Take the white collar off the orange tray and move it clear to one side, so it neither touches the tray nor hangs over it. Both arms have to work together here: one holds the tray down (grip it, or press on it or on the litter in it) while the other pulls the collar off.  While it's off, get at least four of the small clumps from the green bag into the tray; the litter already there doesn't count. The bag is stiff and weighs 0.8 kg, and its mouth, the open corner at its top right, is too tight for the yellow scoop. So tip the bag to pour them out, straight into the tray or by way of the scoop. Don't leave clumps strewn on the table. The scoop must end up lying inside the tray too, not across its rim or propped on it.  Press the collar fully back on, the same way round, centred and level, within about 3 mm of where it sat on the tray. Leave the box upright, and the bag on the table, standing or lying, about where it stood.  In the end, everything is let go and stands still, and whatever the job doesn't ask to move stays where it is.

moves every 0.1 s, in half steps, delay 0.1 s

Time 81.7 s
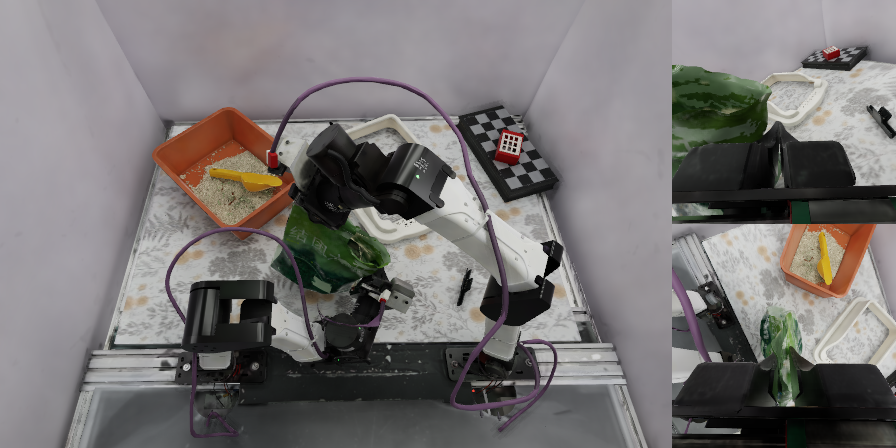C560 R484652342438572531536492593012 L518688337539488591587536468000

R463418526537474528490 L535608423496518549500
R462420524538472530490 L544612413499524550500
R461428520539470532490 L541610416502524551500
R462438518538472534490 L539610421504522552500
R461448527540478540490 L525606444506516552500
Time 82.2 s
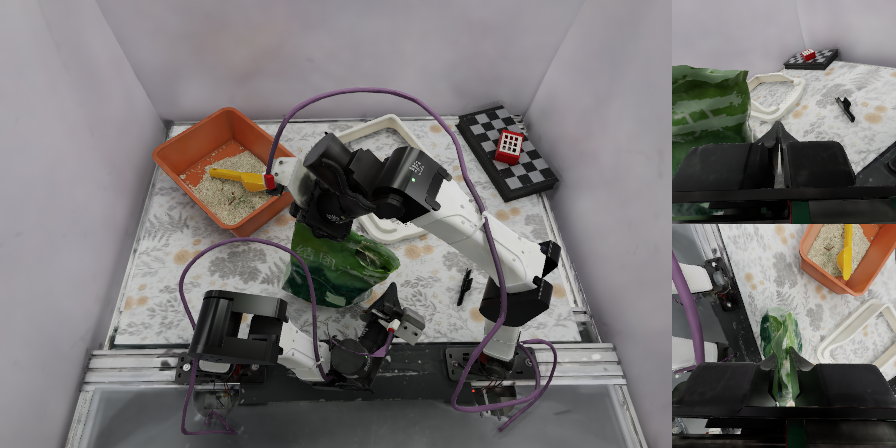C560 R485658336441578519522493597012 L526692324550490586583536456000

R457448537541484546490 L513598464505510550500
R451454548541488548490 L505594481505506550500
R441458557541492548490 L501590487507504549500
R440460559540492544490 L501592487507504549500
R444458558536494541490 L501592487507504549500
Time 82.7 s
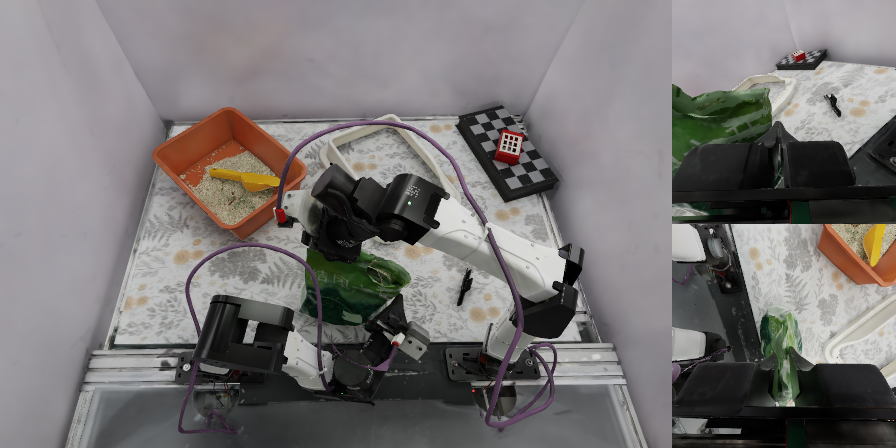C560 R489671332443581515517494598012 L528693321553490584581535454000

R449450555536494539490 L501592487508504551500
R449444555535494538490 L500586489507504549500
R451452555533494534490 L497572493506502545500
R451460555532494530490 L493556499505502539500
R453466554531494528490 L492546501506500534500
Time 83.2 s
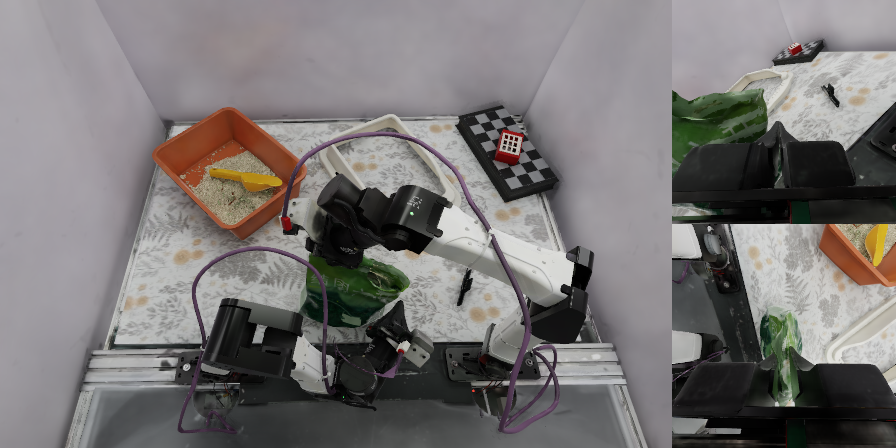C560 R491673331441579516517493598012 L529699319555494583577543452000

R453472554528494525490 L492538501506500530500
R451476555527496524490 L492532501506500526500
R454482556526496522490 L494526502504500520500
R456488555525496520490 L496520502504500516500
R457492554525496518490 L498512501503500512500
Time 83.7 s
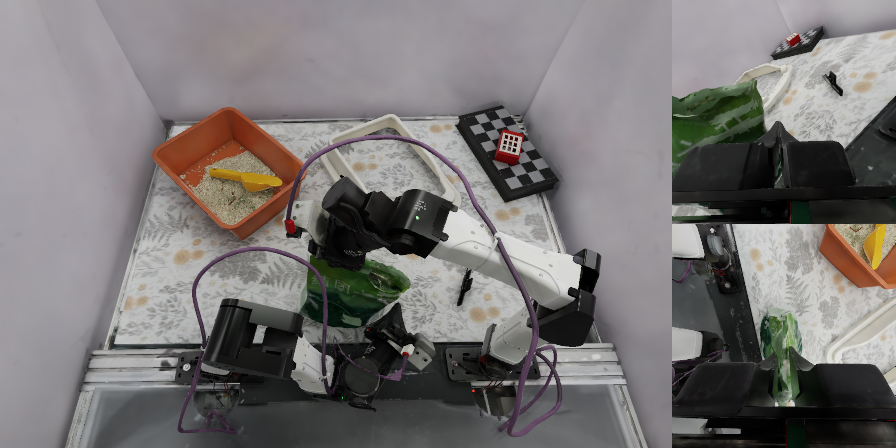C560 R491673331439577516516492598012 L528703319555498583572551453000

R457492554524496516490 L498506501502500506500
R456492557524498516490
R458490556523498514490
R458492556523498514490
R458492556523498514490
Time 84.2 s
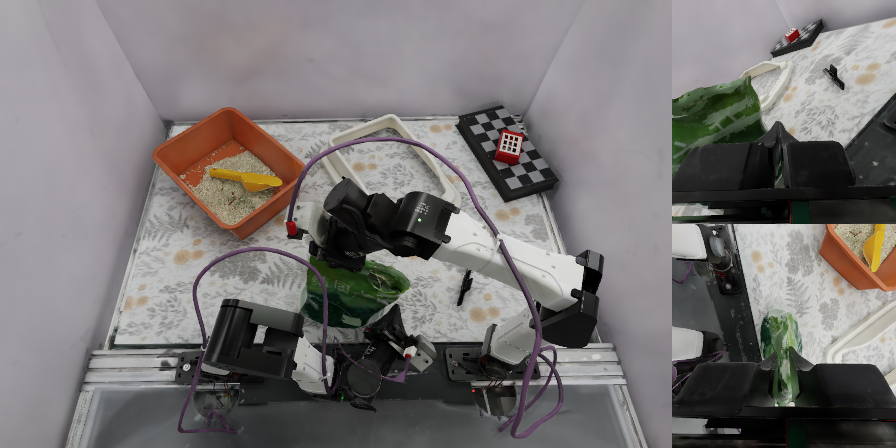C560 R491673330438577516515492599012 L528704319555499583571554454000

R459492558523498514490
R457490554523498514490
R458490552523498514490
R460488549521498513490
R461488548521500513490
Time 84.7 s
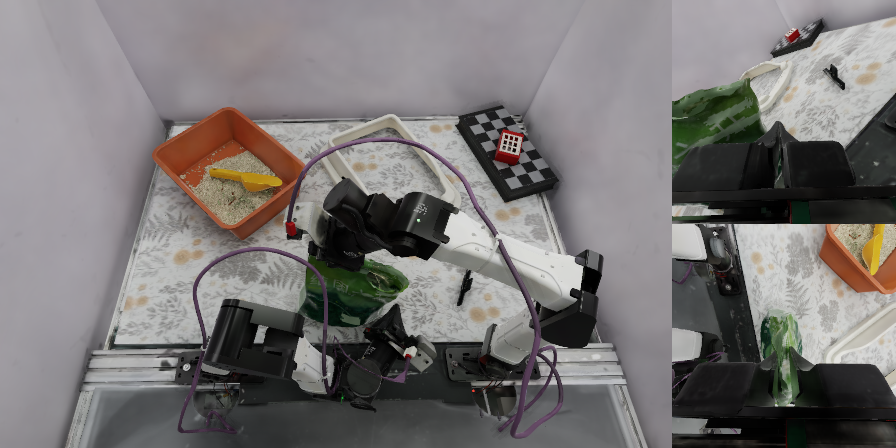C560 R490673331437576516514491599012 L528704319555499583571554454000

R463488546521500513490
R467486540518500512490
R474486532515502511490
R482484525513502510490
R489482515507504508490
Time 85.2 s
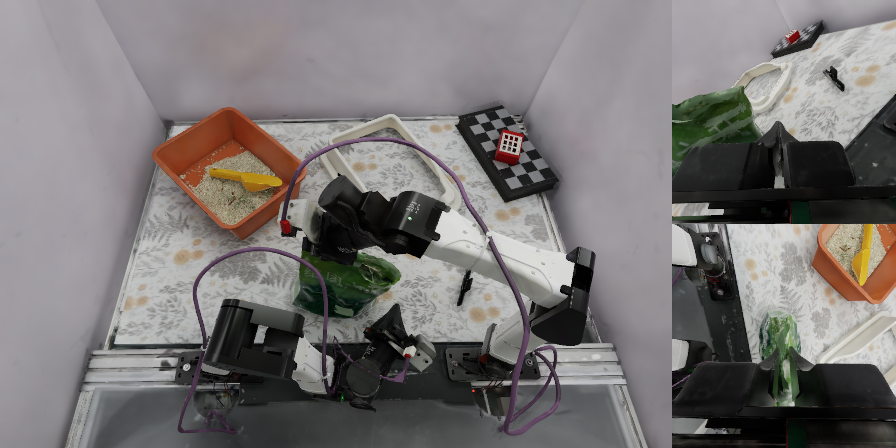C560 R486674336435573520513485598012 L528704319555499583571553454000

R494482507505502507490
R497482499
R498482496
R498482496
R498482496
R498482496
R498482496
R498484496
R499484498
R498484496
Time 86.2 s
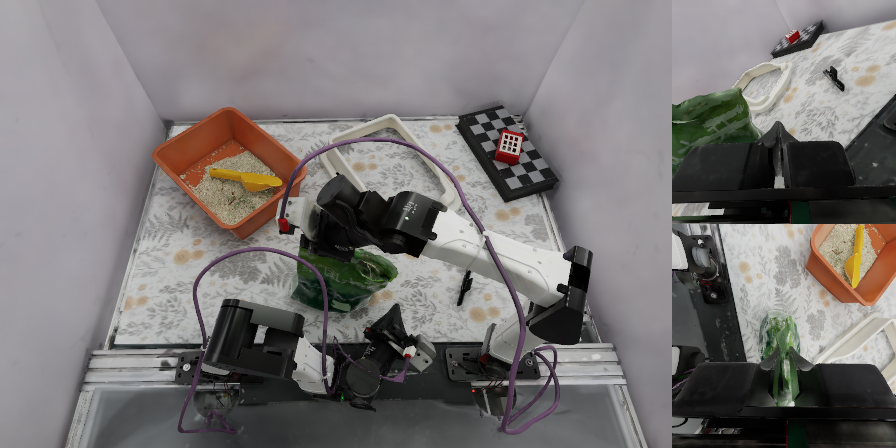C560 R485674337435572522514483598012 L528704319555499583571553454000

R498484496
R498484496500500504540
R498484496500500504540
R498488494500498504540
R508514488493496494521
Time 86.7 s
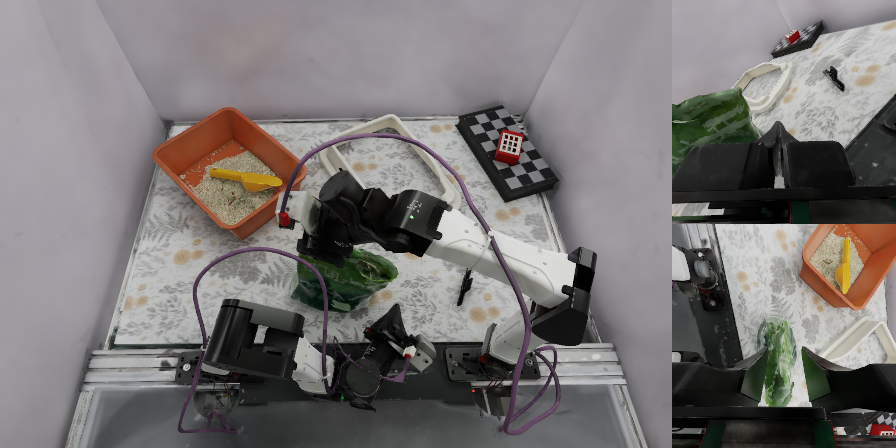C560 R484667339429565526517480596052 L528704319555499583571553454000

R528518480490496487518
R545502473488496487510
R546496475491496489500
R558466474492498497500 L514476503497500499500
R567448473493498503500 L528450506495498498500
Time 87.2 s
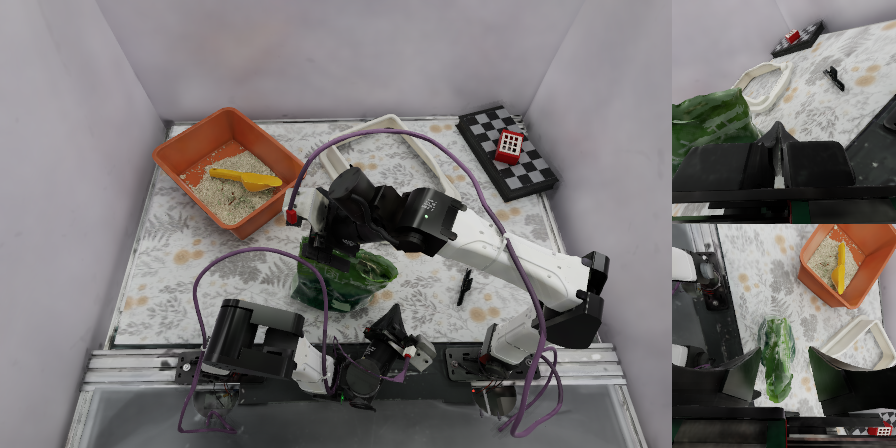C560 R488663337429566526517480597069 L528704319555499583571553454000

R570456486492502506500 L536424513491496495500
R566470497492504507500 L541392522487496488500
R545498499490502502500 L526408522488496487500
R539524521491504499500 L513420531488496492500
R538546541491508499500 L506434534488496498500
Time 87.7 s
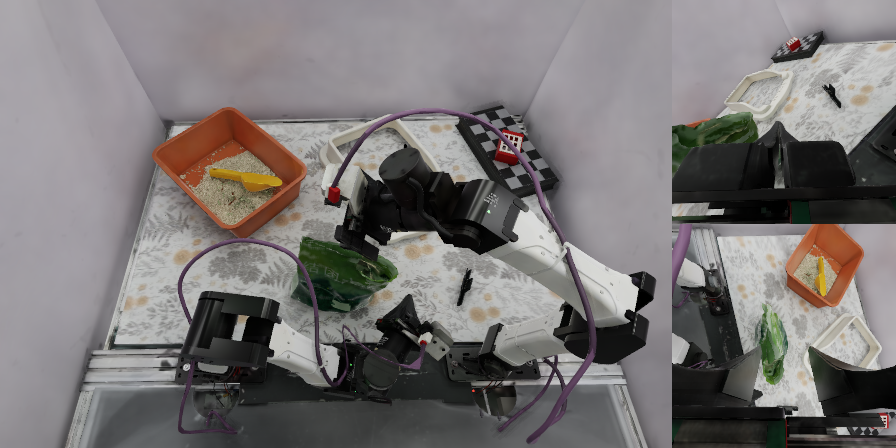C560 R499650338424557531524480595069 L533692321554501584573549452000

R533552545491508499500 L505442533491496499500
R528548553494508502500 L500428537489494494500
R518542555499504507500 L493428535488494492500
R519548568500506506500 L488428539488494492500
R510546552 L490438532490496491500
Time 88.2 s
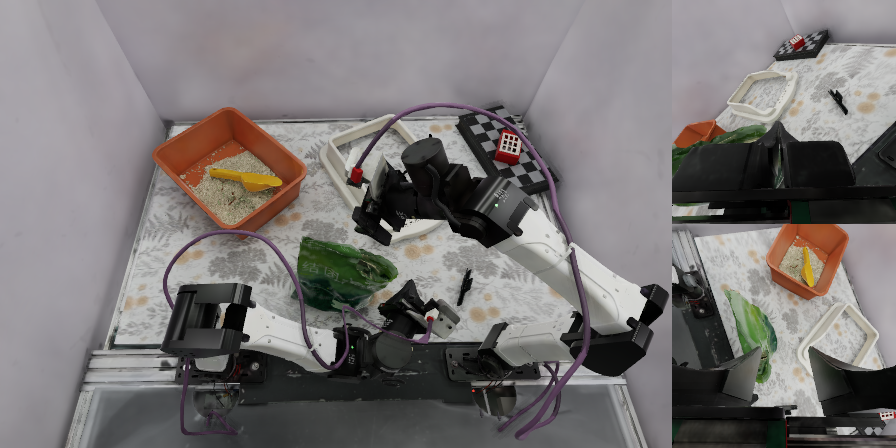C560 R508657351427555540536481591069 L533684327552507585574548452000

R507544549500502504485 L484438535490496491500
R507548553500502506485 L481440538490494491500
R515562569500506504489 L475430545488494492500
R512554556499504503500 L477432540489494489500
R509552555502504504500 L471430540489494489500
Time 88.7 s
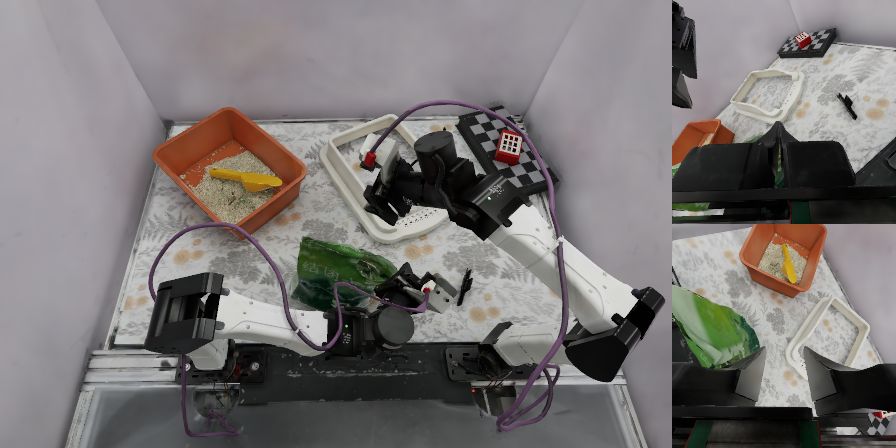C560 R513662364429550549545479587055 L530678334549511586575545451000

R506558558502502506500 L467436540487494490500
R516574571502506504500 L459436547488492492500
R511566558 L465438540490492491500
R509566559499504503500 L458438541489492489500
R510570561500502504500 L456440540487492490500
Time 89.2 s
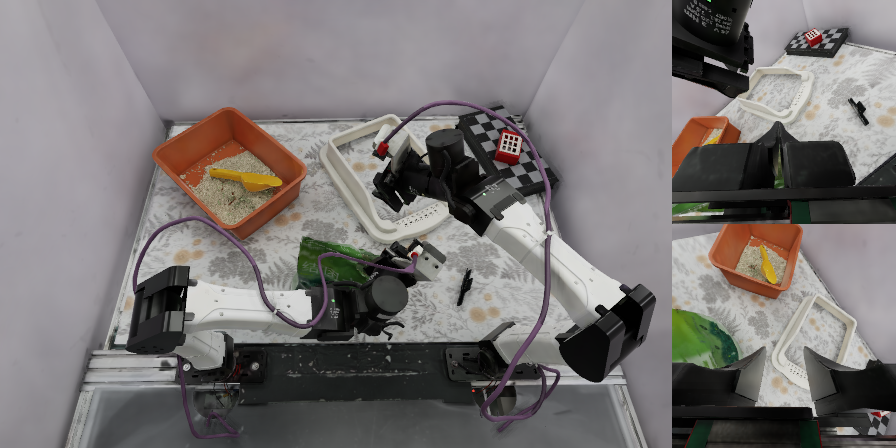C560 R517666375431544557552476582055 L524671341546516587577541452000

R520582570500506504500 L446440548487490490500
R517578558 L452440541489492489500
R516576556500504504500 L451442538489492489500
R518572555502504506500 L448446536487494490500
R528580564503506507500 L438444543487492490500
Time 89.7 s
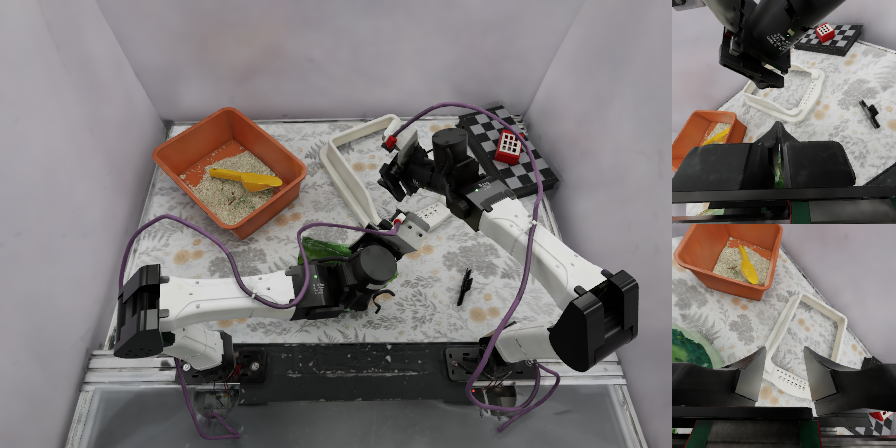C560 R522673387434538565560475576055 L516666349542522588580537453000

R521574552500504504500 L447448535489492489500
R523574551500504506500 L444446532491492489500
R526572548504504509500 L441450531489492489500
R535578555504506509500 L433450536487490490500
R544586555503508512500 L422446543487488488500
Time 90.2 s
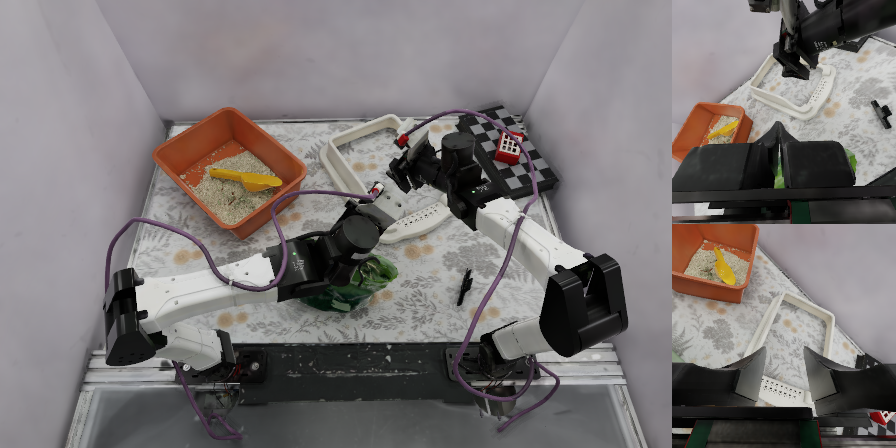C560 R530681399439531573567473569055 L506663357537529588583533455000

R546584555505508513500 L421444539488488487500
R539574542505506513500 L430452529489492489500
R543572541506506515500 L429458527489492489500
R546568537509506516500 L428458525489492489500
R543564530506504515500 L436460522491492489500
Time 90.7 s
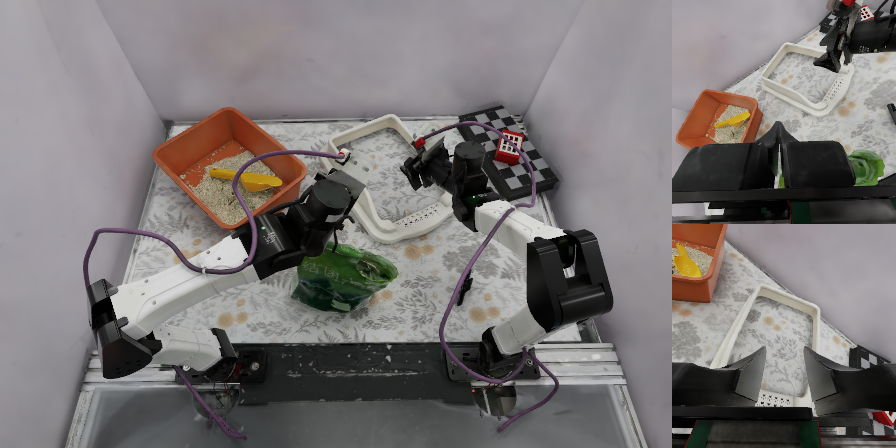C560 R541691409444521580575472560055 L493659365530536588587528459000

R547570526506506515500 L432458519491492489500
R550566523509506516500 L431458517491492489500
R541562516506504515500 L441460514494492490500
R545564514503506514500 L440460512495492489500
R539558510505504513500 L448462506497494488500
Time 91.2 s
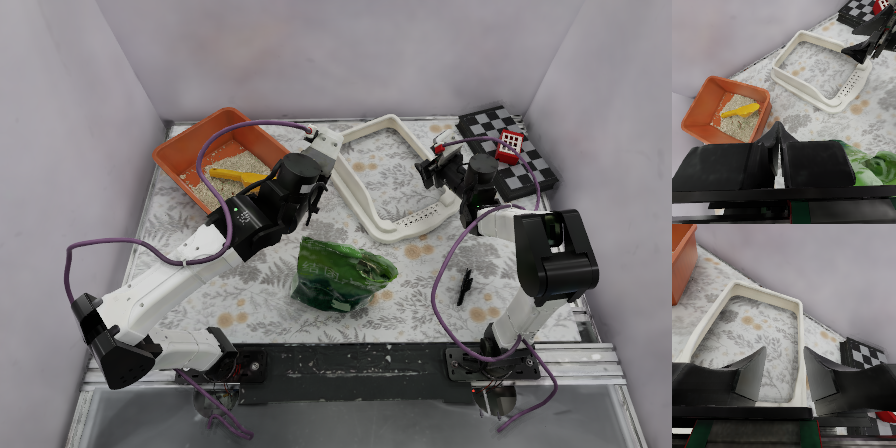C560 R552698416450511586582473550055 L481658370525542587590523463000

R537556506505504513500 L451462507497494488500
R530560500500504511500 L455458507500494489500
R524556496497502510500 L463458504502494488500
R517548495499500507500 L468460500502496488500
R517550493496500506500 L468460500503496490500
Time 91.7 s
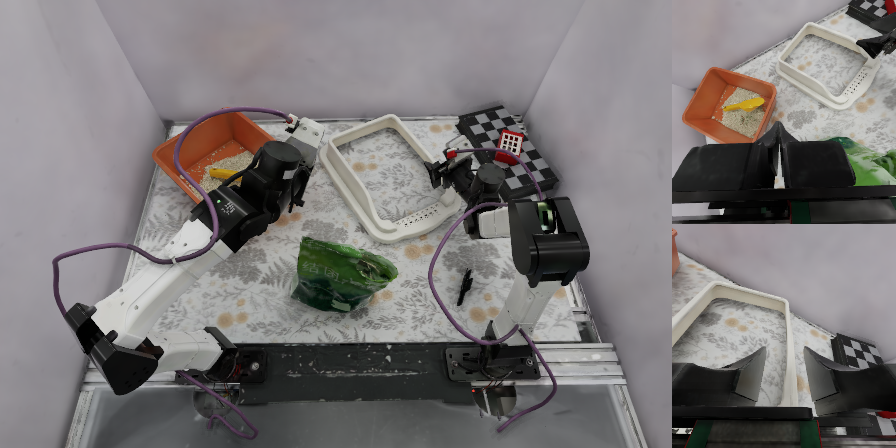C560 R559700420455501589586473544055 L474658372523547585591520464000

R516558491492500506500 L470458501504496490500
R513560488490500506500 L472456501504496490500
R513562488490500506500 L474458500505496491500
R513564488489500505500 L472456501505494491500
R511562489487500505500 L476458499507494491500
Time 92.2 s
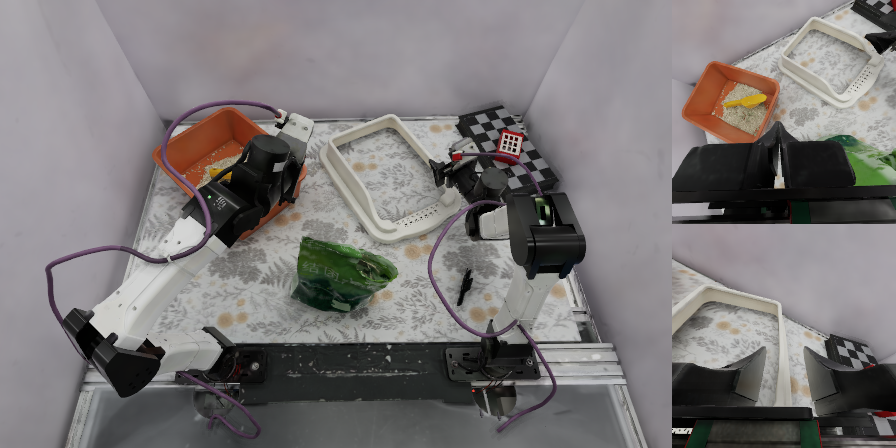C560 R563702421457496590587473540055 L471658373522549584592518465000

R505558487486498503500 L480460499508496493500
R502554484486498503500 L486460497508496493500
R500556485484498504500 L488460496508498493500
R500558485484496502500 L488460498510498492500
R500560485482496503500 L488460498510496492500
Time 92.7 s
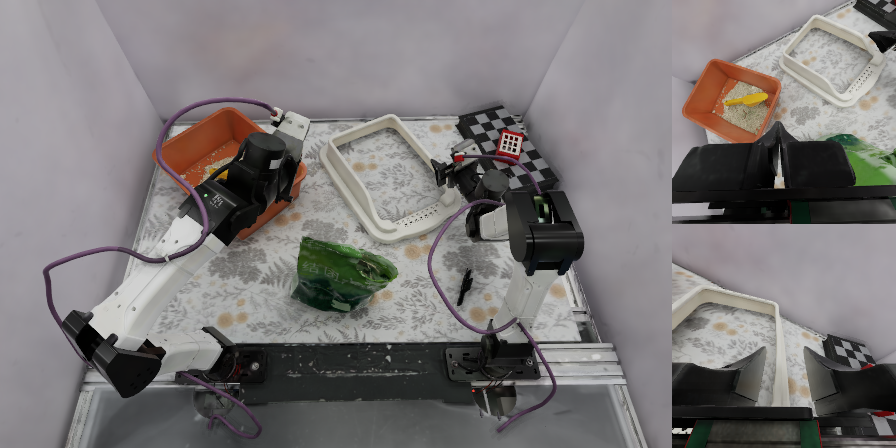C560 R563702421458495591588473539055 L469657373522550584592518465000

R500556485484496502500 L488462498510496492500
R497536488488498503500 L493470499507498495500
R495514493 L496486502
R497502499
L501510502
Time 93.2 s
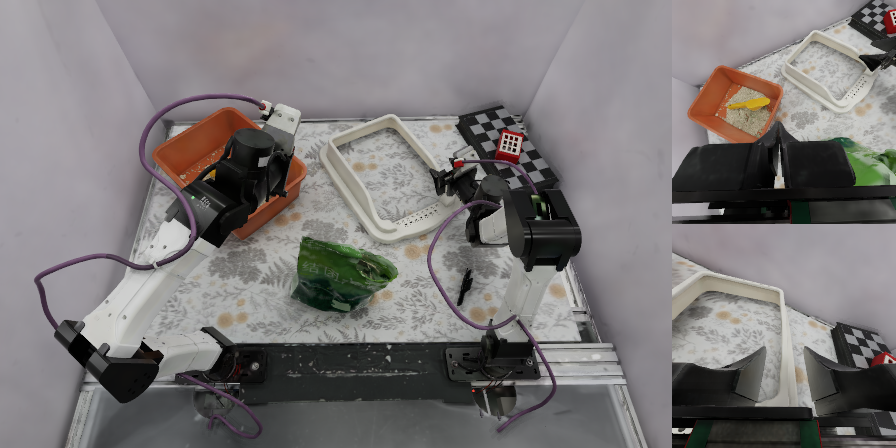C560 R564709419457501590588477542055 L468651373523544587593516467000

L501510502
L501510502
L501510502
L501510502
R498496501 L501510502
R498494501 L501508502
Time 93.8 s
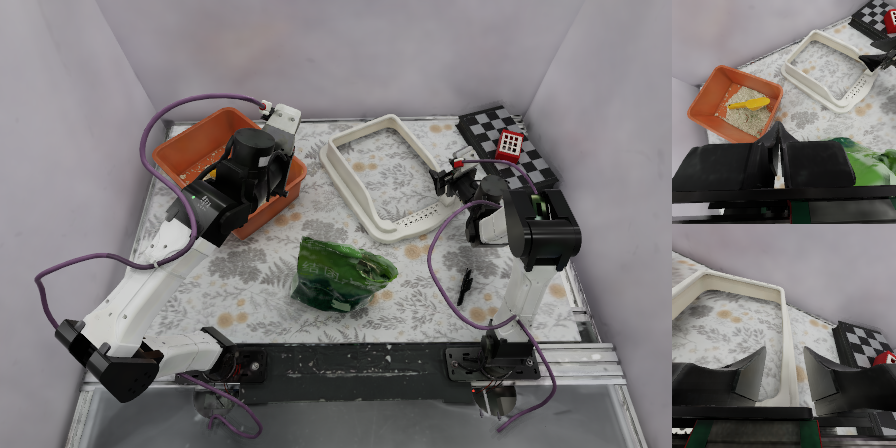C560 R564710419457502590588478542055 L468652373523545586593516467000

R498494501 L500506500
R499494503 L500504500
R501494502 L500504500
R501494502
R499508518500500500500
R495520535497498499500
R491540551496498500500
R488560561492498501500
R488568550491498499500
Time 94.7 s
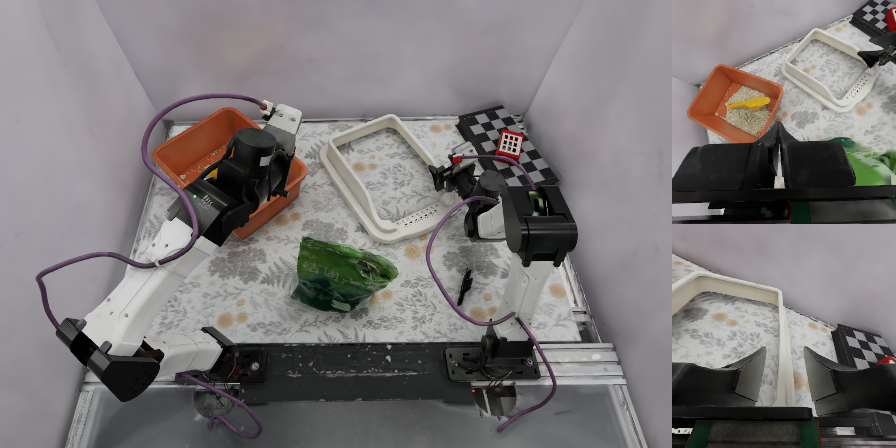C560 R563712425457501590588477542055 L468652373522545586593516467000

R486564540494498500500
R489546531
R492534527
R495518519
R497506514
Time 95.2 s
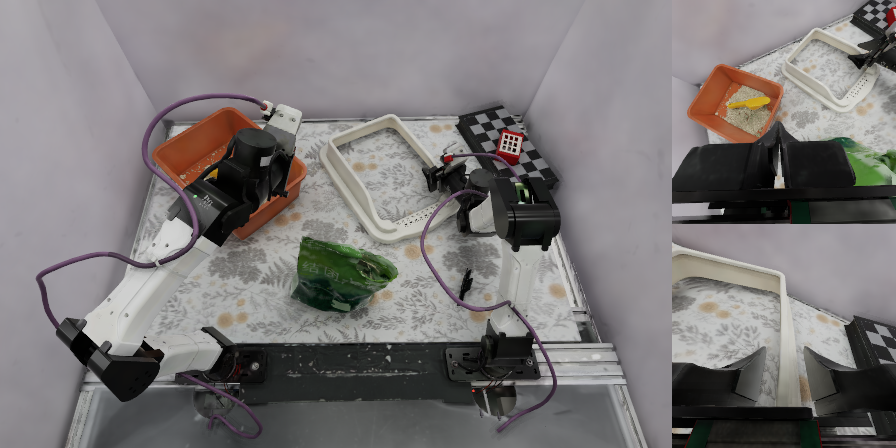C560 R562722431456506590587480544055 L468652373522545586593516467000

R497500510
R497498510
R497498508504500500460
R496500506503500501460
R497502503500500500460
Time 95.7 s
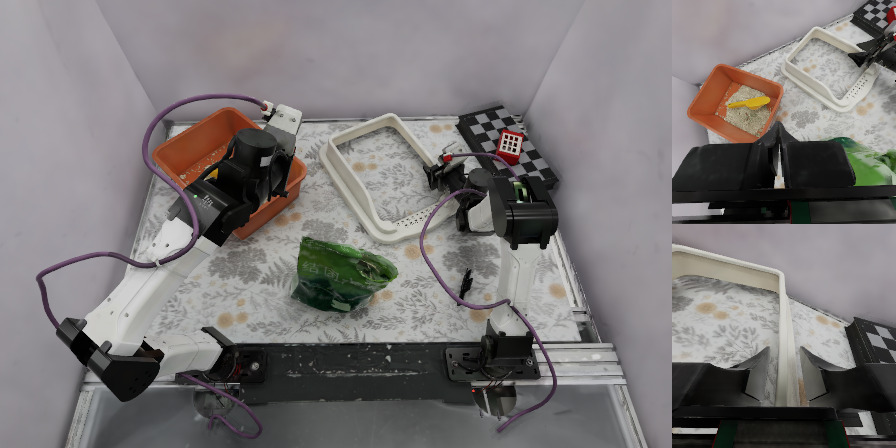C560 R562722432456505590587479544016 L468653373522546586593516467000

R499500503500500500483
R503500501500502500489
R500500500500500500489
R500500500500500500489
R500472500
R500448500
R500414500
R500382500
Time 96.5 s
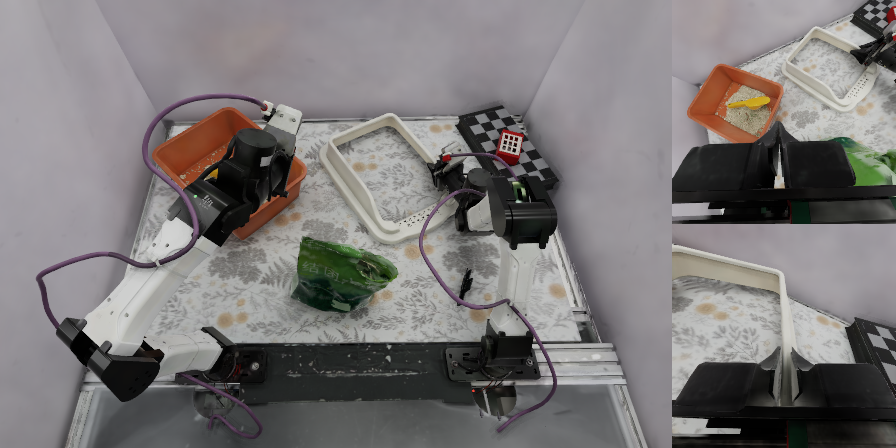C560 R561722432456507590587480544011 L468653373522546586593516467000

R501354502
R502338504509500501490
R502374504509500501490
R502418499506500500490
R502456495
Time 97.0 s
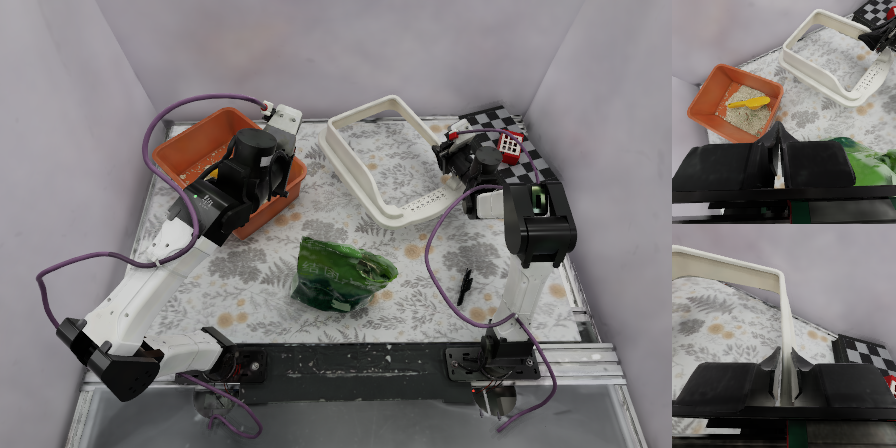C560 R561703433456505590587479544011 L468653373522546586593516467000

R502472495
R503464497
R501458497509500501490
R502456499511500500490
R500456500511500500490
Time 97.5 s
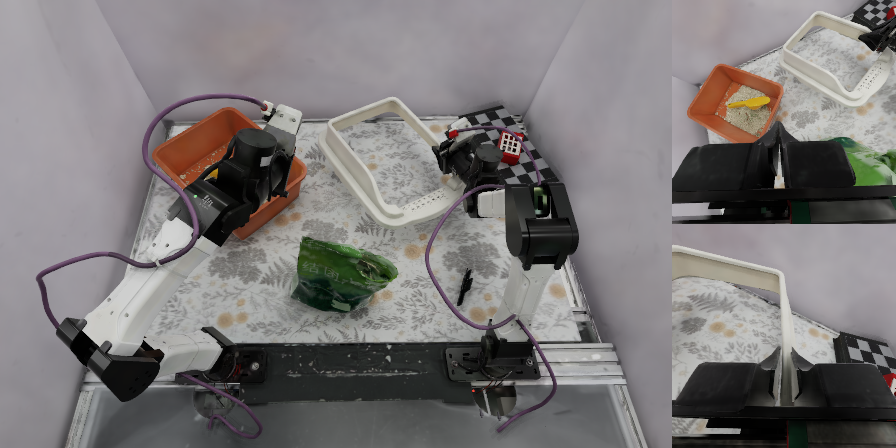C560 R561703432456508589587480545011 L468653373522546586593516467000

R500468500509500501490
R500484500
hold
hold
hold
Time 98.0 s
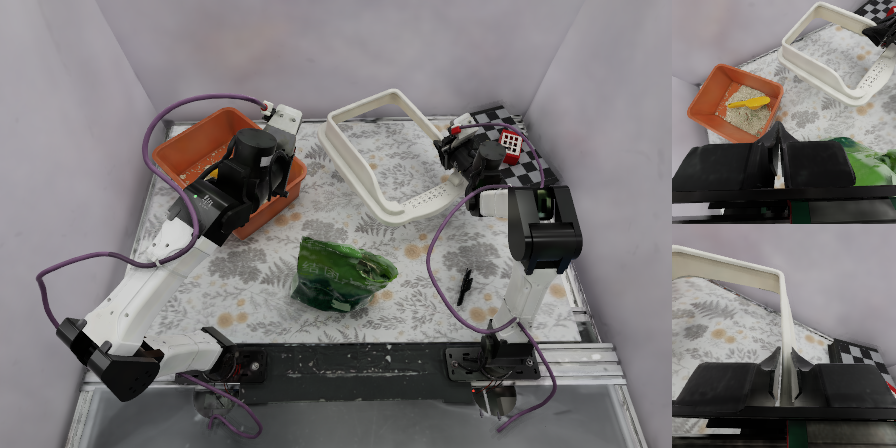C560 R561699432456505590587479544011 L468653373522546586593516467000

hold
R498504501
R500506500
R500508500
R500510500
